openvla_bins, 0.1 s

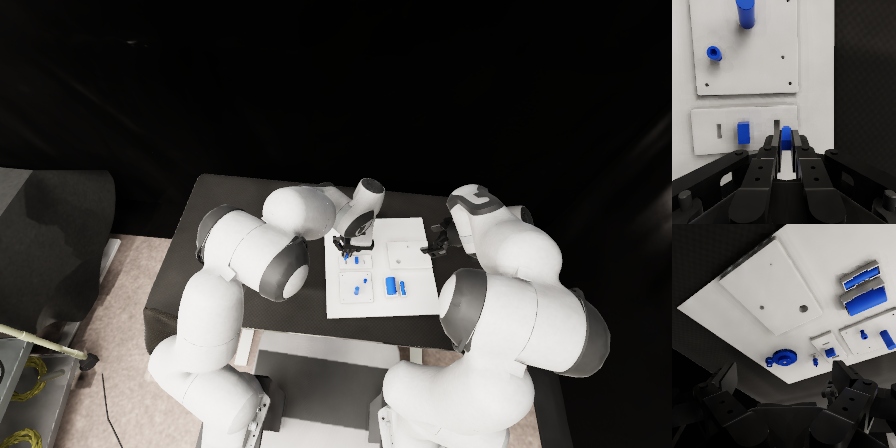R 297 50 1126, -51 18 84, -51 72 -47, 85. L 38 101 1216, -20 63 75, -98 -9 -18, 9. Camera 1156, 2 -53 -85

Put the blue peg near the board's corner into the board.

128 128 128 128 128 128 255 128 131 129 128 128 128 0
